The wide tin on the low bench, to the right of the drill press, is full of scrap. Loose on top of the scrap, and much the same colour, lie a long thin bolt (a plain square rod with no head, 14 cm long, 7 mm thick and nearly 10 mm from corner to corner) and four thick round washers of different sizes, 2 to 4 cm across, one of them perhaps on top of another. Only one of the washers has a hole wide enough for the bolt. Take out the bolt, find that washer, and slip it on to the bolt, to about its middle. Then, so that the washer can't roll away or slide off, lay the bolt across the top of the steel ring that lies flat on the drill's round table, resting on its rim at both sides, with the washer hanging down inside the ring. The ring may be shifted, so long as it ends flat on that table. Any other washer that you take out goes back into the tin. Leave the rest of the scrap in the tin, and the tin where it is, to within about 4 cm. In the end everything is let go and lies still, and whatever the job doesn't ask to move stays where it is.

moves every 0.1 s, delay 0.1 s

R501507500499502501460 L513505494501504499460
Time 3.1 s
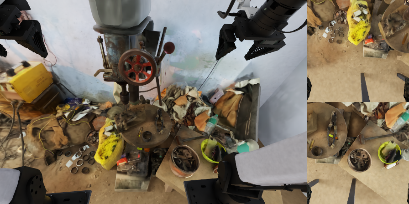C542 R559534340500589546600498504094 L417536329496591542600502505094

R501514500499505501460 L526509488502509498460
R501519501499507501460 L536511483503512498469
R502524502500511502472 L540509483506514497490
R504526503502514502481 L540510485508514496495
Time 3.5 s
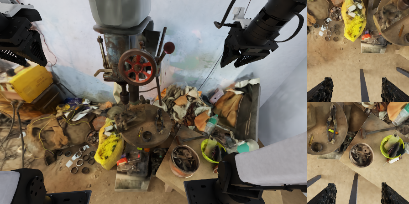C542 R559542339499592540600501499032 L425541325501591541600501495046

R504526504503516502495 L538512488507514495500
R504528506503518502500 L538516491506515495500
R505529508504519502500 L539517494507515494500
R505526508504518502500 L536517496506514494500
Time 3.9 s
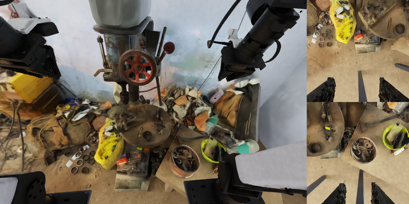C542 R560555338502593535599504485027 L435548319509590542598500480046

R506526508504519502500 L536517498507514493500
R505526510504519502500 L537518500507515492500
R505525508504518502500 L535518500506513492500
R505526508503519502500 L536518502506514492500
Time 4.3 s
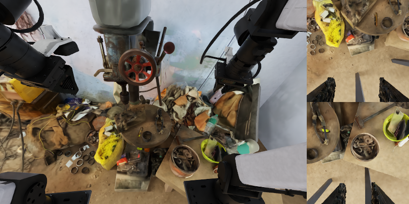C542 R561567338505595532595506469027 L445557317518589541594497465046

R506528509503520502500 L537518504507514492500
R505527509502518501500 L535517504506513492500
R505530508501518502500 L536517505506513491500
R505533509500519502500 L537517507507513491500
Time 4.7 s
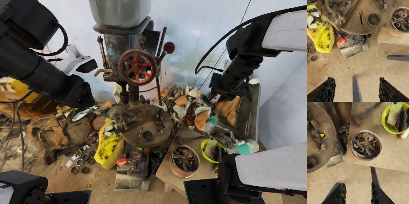C542 R562577339507595530588508454027 L454565316527588539587495452046

R505532508500518502500 L536517506506513491500
R505533508500519502500 L537517506506513490500
R505533508500519502500 L539518508506513490500
R505531507500518501500 L537518507505513491500
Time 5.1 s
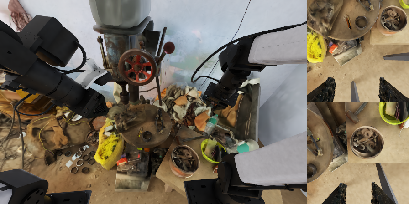C542 R563589339508596525579509439027 L463573317536586537580493440046

R505533507499519501500 L539521508504513491500
R505534507499519501500 L540520508505513490500
R505532506499518501500 L538519507505513490500
R505534505499519501500 L539519507505513490500
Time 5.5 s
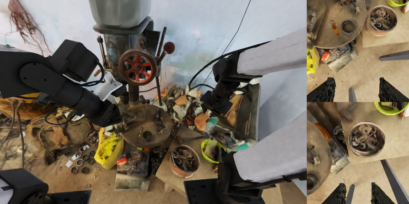C542 R563600340509598520568508427027 L472583317543584533572490431046

R505536505499520502500 L540518509506513490500
R505533505499518501500 L538516507505513490500
R506535504499519502500 L539517507506513490500
R506536505499520502500 L541517508507514489500
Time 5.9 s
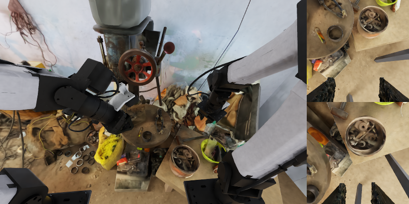C542 R564611340509598515555508417027 L481592318550582529564488424046

R506533504499518501500 L538515506506514490500
R506537502498519502500 L538516506507514489500
R506539503498520502500 L539515507508514488500
R506535502498519502500 L536514505507513489500
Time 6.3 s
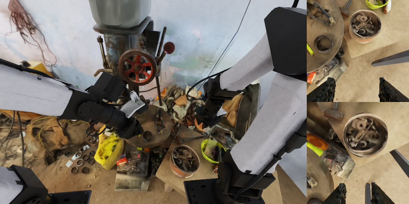C542 R565623341508599511541506409027 L491600319557578525555486418046

R505537501498519503500 L536515506507513489500
R505538503498520503500 L538514508508514487500
R505535502498518503500 L535513506508513488500
R503537503498518504500 L535513506508513488500
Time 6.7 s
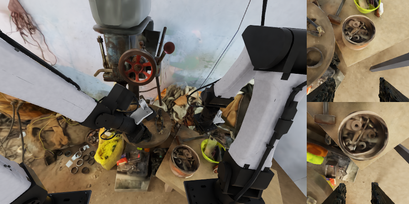C542 R566636340508600504525502403027 L498610320563575521546485413046

R503536509500519504500 L536510508509513487500
R503537511500518504500 L535511508509512487500
R502540508499518504500 L536511511509512487500
R502541507499517504500 L538508514511512485500
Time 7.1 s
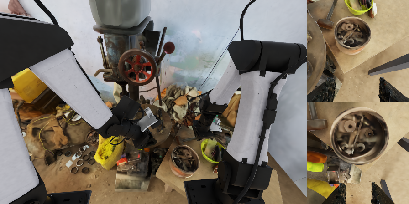C542 R567648341505600501510501400027 L505620321568571517539485409046

R501542505499516504500 L538507515512512485500
R501543504499514504500 L536511513512512485500
R501544503499513503500 L534512512512512485500
R501543503499512503500 L533512512511511485500
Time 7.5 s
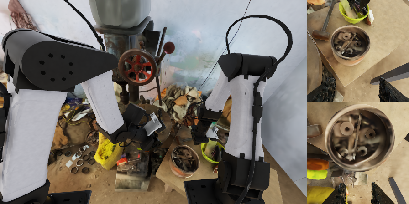C542 R568662341503600499497499400027 L512629324575564516531488406046

R500544502499510503500 L530514510512511484500
R500542501499509503500 L528513508512511484500
R499539499499508503500 L525512506511511485500
R499529498498506502500 L521505504510510487500
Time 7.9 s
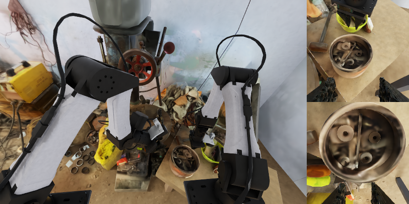C542 R568675343501600499490499400027 L518639327581556516525491404046

R499521497498505502500 L519501503510509488500
R499516497498504502500 L515502502509508489500
R499514495498504502500 L513505499507508490500
R498513492497503502500 L510506498506507492500
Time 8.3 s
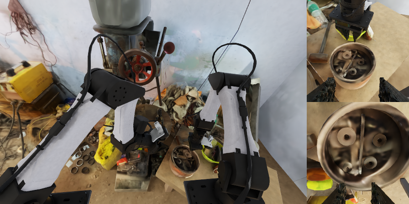C542 R569680344501600500488500401027 L522642329586549516521496402046

R498512491497503502500 L509503498506507492500
R498511492497503502500 L508501498506506493500
R498510493497503502500 L508502497505506493500
R499510492497503501500 L507503497504506494500
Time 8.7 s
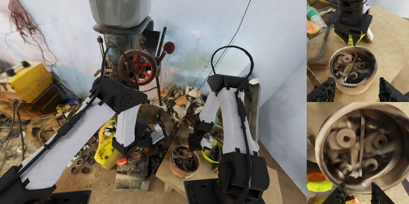C542 R569682344501600500487500401027 L523645330588545516519498402046

R498510492497503501500 L507503497504506494500
R498509491496503502500 L506500496503506495500
R498508491496502502500 L505498495503505495500
R498506491496502502500 L504497495503505496500
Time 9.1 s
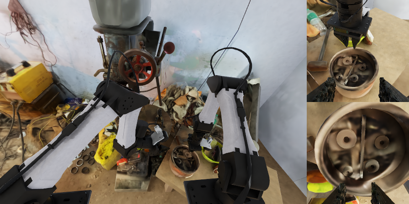C542 R569683344501600501487501401027 L524646330589543516518499402046

R498505490496502502500 L503497495502505496500
R498505489496502502500 L503498495502505497500
R498505489496502502500 L503498494501505497500
R498505489496502502500 L503499495501504498500
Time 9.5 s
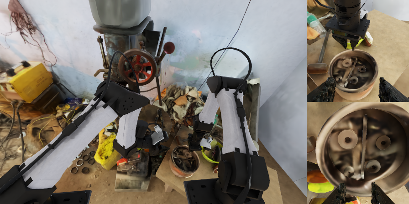C542 R569684344501600500486500401027 L525646330590541514516500401046

R498503491497501501500 L501499496501503498500
R498501494497501501500
R499500495
R499500495
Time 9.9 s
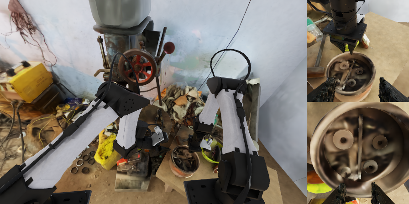C542 R569685343500600499485499401027 L525646328591539512513500401046

R499500496
R500500497
R500500498
hold
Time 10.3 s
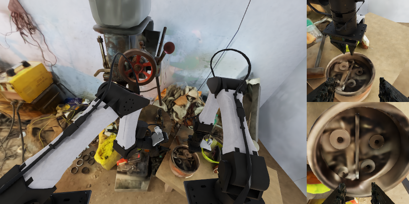C542 R568685342500600497485497401027 L525645328591539512512501401046

hold
hold
R497512501500500500494
R494524501500500500494
R490536502
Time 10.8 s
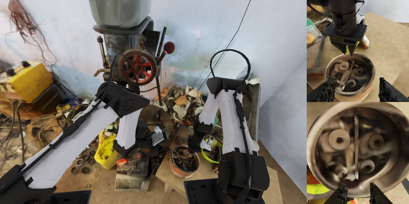C542 R568688342499600496484496401022 L525645328591539512512501401046

R489540503
R488535508503499499500
R490530512504499499500
R492524513505500499500
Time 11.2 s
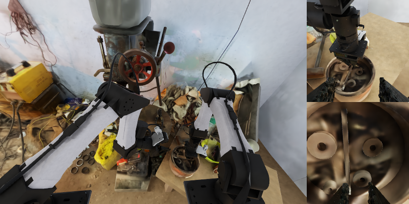C542 R565700339499600492484492402022 L525645328591539512512501401046

R494521514506500499500
R494517512505500499500
R495513511505500499500
R496510512505499499500
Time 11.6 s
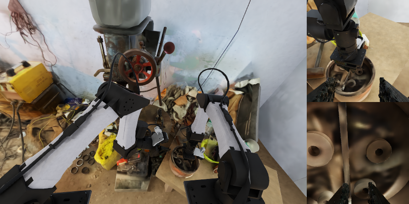C542 R564707340499600493483493402022 L525645328591539512512501401046

R497509512505499500500
R498509512505499500500
R497509511505499500500
R497509510504499499500
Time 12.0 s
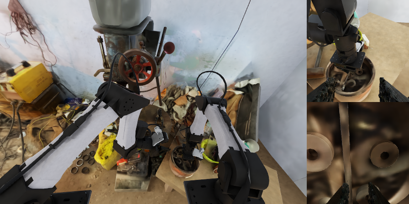C542 R564710340499600494483494402022 L525645328591539512512501401046

R498509509504499499500
R498506510504499499500
R497502509504499500500
R497500509504499500500
